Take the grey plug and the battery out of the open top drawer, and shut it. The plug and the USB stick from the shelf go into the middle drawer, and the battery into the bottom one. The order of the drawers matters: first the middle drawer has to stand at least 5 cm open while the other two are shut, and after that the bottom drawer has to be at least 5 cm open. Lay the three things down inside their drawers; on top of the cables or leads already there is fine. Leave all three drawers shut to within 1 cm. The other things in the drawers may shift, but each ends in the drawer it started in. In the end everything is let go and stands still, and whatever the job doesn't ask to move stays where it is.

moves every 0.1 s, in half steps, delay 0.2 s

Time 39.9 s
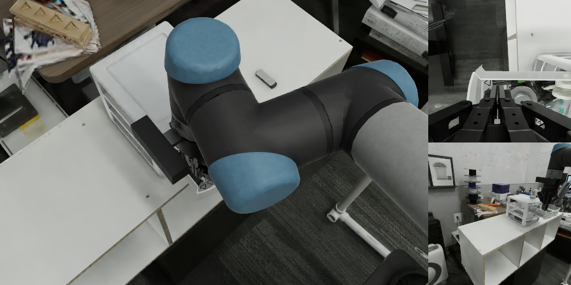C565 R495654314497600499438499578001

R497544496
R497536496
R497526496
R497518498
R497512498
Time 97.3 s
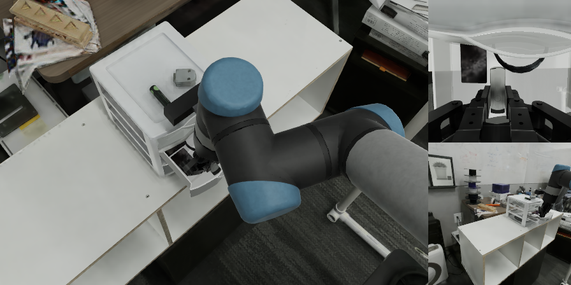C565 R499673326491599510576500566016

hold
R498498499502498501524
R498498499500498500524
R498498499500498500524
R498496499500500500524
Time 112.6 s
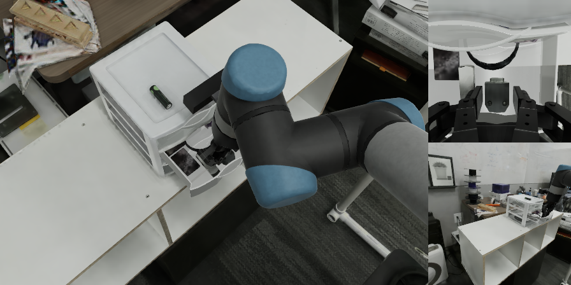C565 R506672332491599510576500565035

R498454499
R497452498
R497452498
R497450498
R497448498
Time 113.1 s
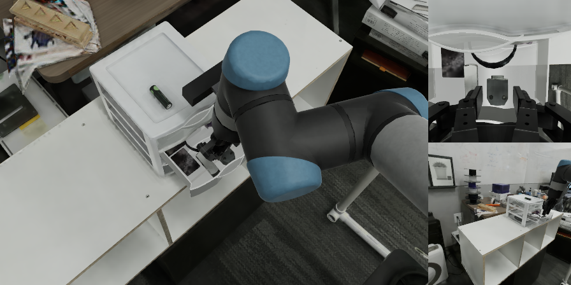C565 R506666331491599510576500565035

R497450498
R501464487507496495500
R506478478514490492500
R510490469520486488500
R512500466521484487500
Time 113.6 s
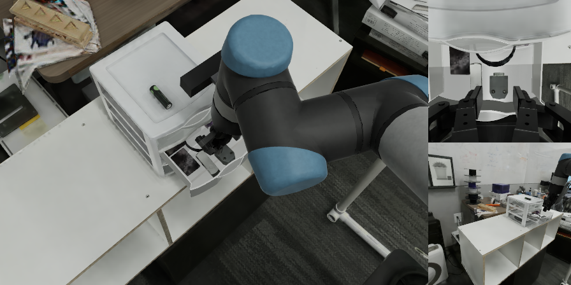C565 R506660331492599511576499565035

R514504462524484486500
R514506459525482484500
R516508456528482483500
R514508459525482484500
R515508458525482484500
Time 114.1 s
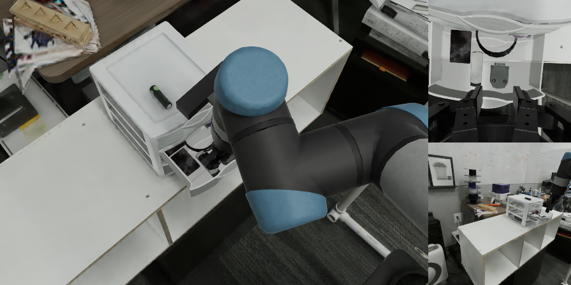C565 R508659326497598521570487570035

R516508459525482484500
R517508457526482482500
R515508460525484484500
R515508460525482484500
R515508458525482484500
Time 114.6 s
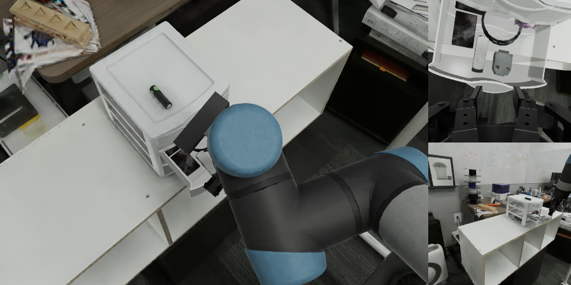C565 R510660320503594534562471573035

R516508456526480482500
R514508459525482484500
R510518469528480483500
R506526481531478481500
R503530490529480482500
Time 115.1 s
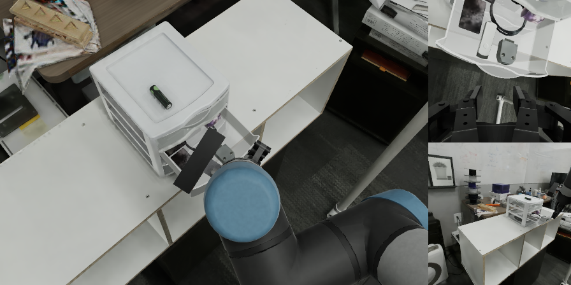C565 R512662315507588547552457574035

R502538497531478478500
R501542498533476477500
R500540500531478478500
R498542499531478478500
R498540499531478478500
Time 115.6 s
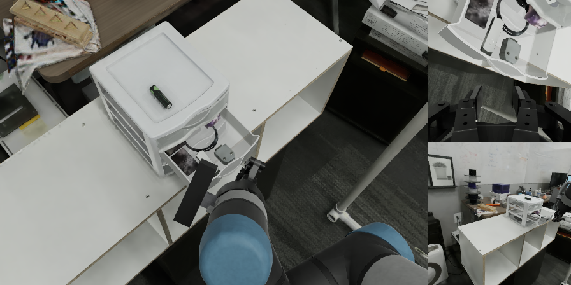C565 R513666314509578561538440570035

R498540499530478480500
R499532497522484485500
R499530497522484485500
R499528497519486486500
R501528498519486486500
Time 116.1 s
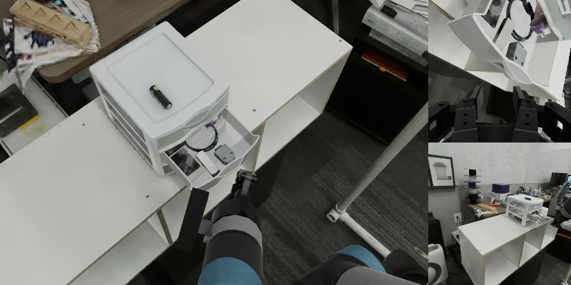C565 R512671314510567574524427563035

R501528498519486486500
R501524498519488487500
R500524496516488488500
R500522496515488490500
R500522496515488490500
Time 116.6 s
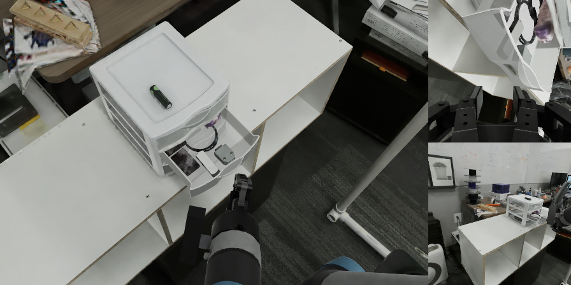C565 R512675315509558581515419557035

R499520497512490491500
R499518497512490491500
R499516497511492492500
R499516497509492491500
R501514498508492493500
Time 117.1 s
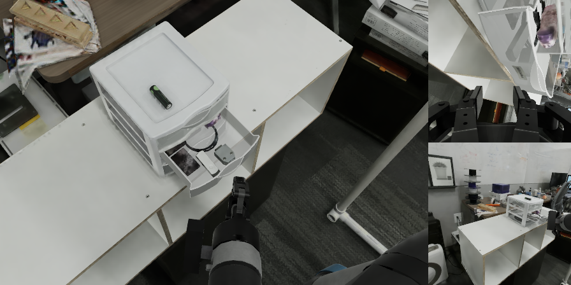C565 R512677315507552585508414551035

R501512498508494493500
R498508499506496497500
R496506503
R495504504
R495502504
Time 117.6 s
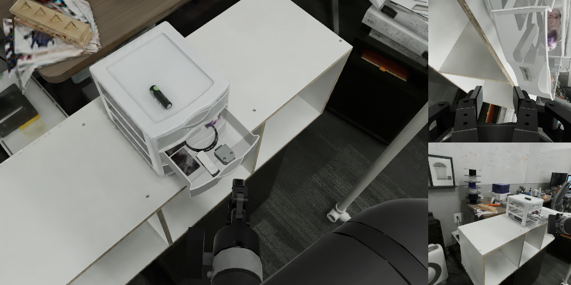C565 R512679315506548588504412547035

R495502504
R495500504
R493502505
R493502505
R493502505
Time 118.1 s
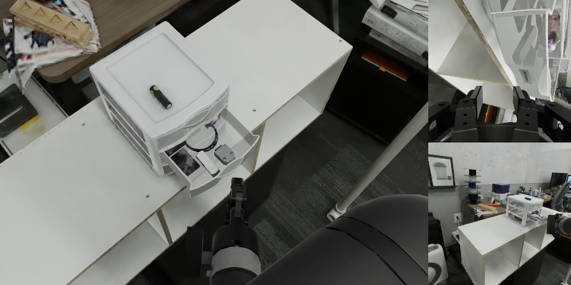C565 R511679316505547588504412547035

R493502505
R495502504
R497502501
hold
hold
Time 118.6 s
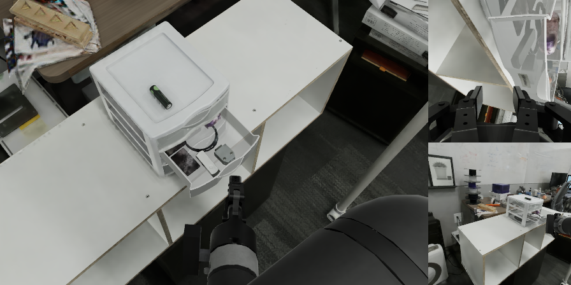C565 R510679316505547588504412547035

hold
R479502525504496497500
R439506585514486499500
R402506638526480499500
R393506649531478499500
R416504620525482500500
R446504580516488500500
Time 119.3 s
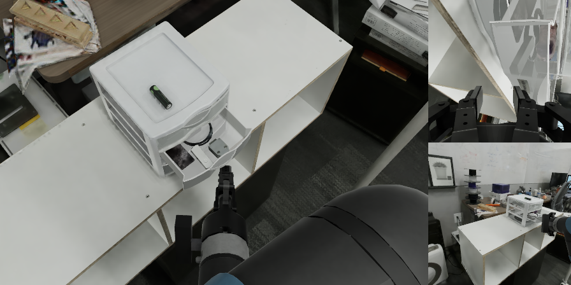C565 R504680324502542591501409542035

R473502544509494500500
R490502522
R497500510
R502500505
hold
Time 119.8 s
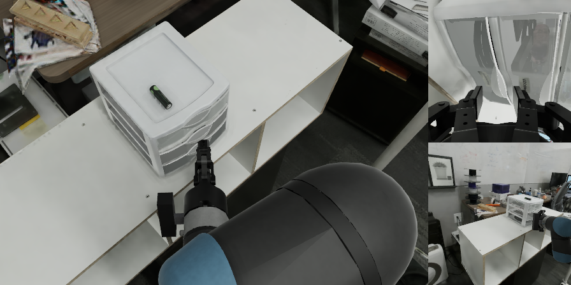C565 R496680336496535594499406535035

hold
hold
hold
hold
hold
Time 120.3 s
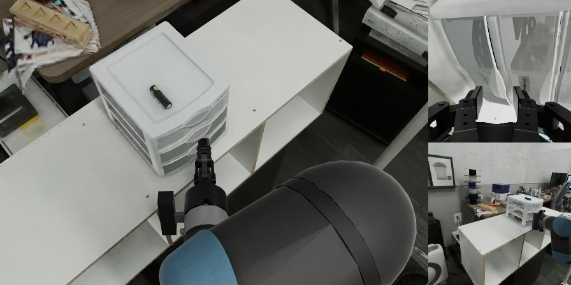C565 R496680337496534594499406534035

hold
R498500499500500500465
R498500499500500500465
R498500499500500500465
hold
R498500499500500500479
R498500499500500500486
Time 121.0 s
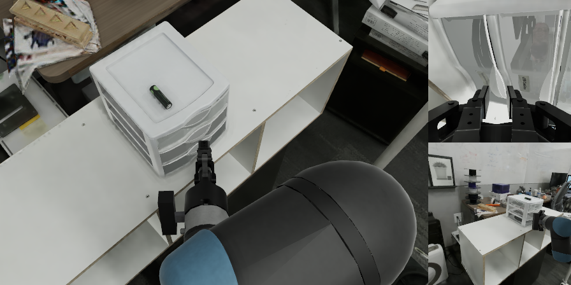C565 R496680337496534594499406534018

R498500499500500500486
R498500499500500500486
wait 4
R509498491
R516498484
R524498474
R529498468
R533496466
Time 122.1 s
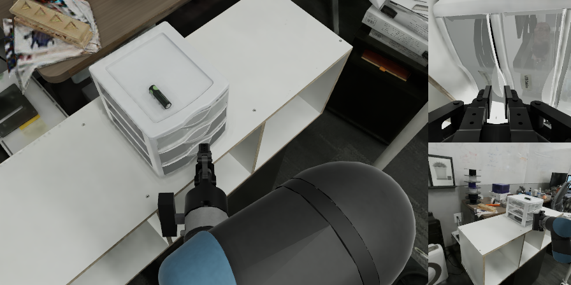C565 R496681336496534594499406534014

R534496464
R534496464
R532496468
R531496469
R527496472
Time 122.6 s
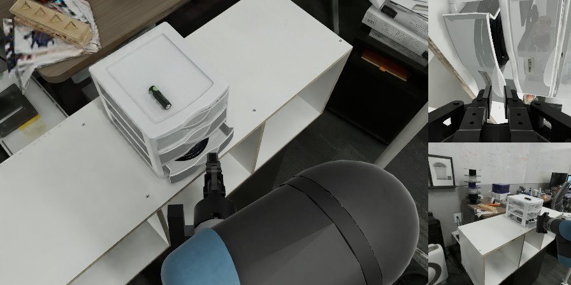C565 R501681331496534594499406534014

R526496474
R524496477
R523496479
R521496480
R520498481
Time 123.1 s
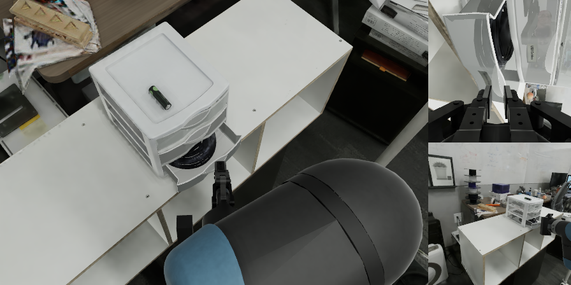C565 R504681326496534594499406534014

R518498485
R517498486
R516498488
R516498488
R515500490
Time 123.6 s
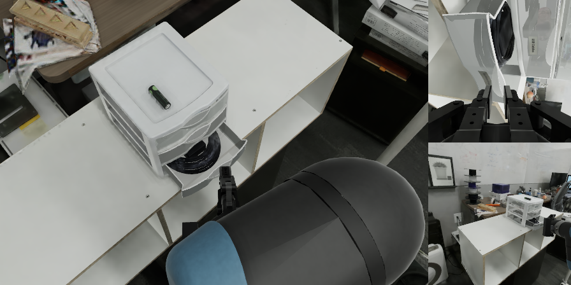C565 R506681324496534594499406534014

R515500490
R512500491
R511500492
R511500492
R511500492
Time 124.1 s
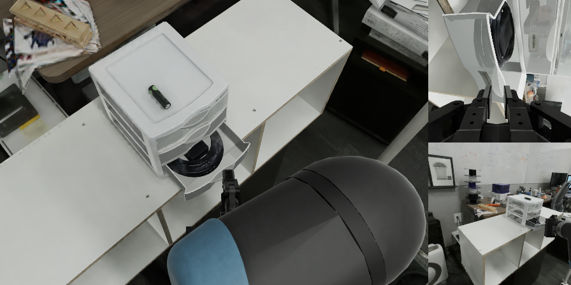C565 R508680322496534594499406534014

R510500494
R510500494
R510500494
R510500494
R510500494
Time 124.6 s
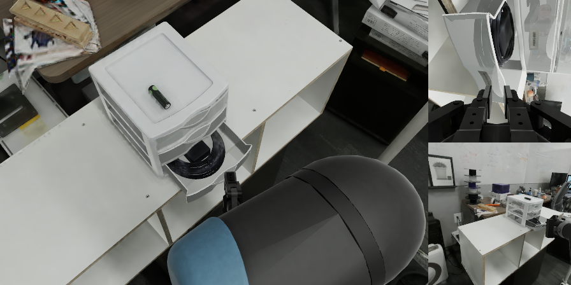C565 R509680321496534594499406534014

R510500494
R510500494
R510500494
R509500496
R508500498
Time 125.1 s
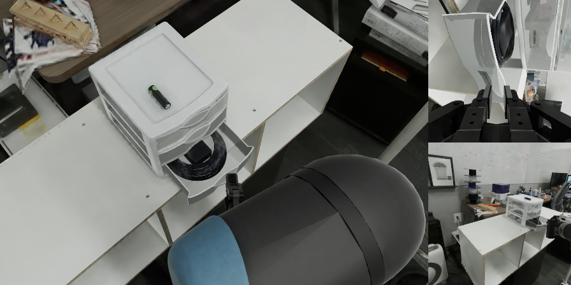C565 R509680320496534594499406534014

R507500499
R507500499
R504500500
hold
hold
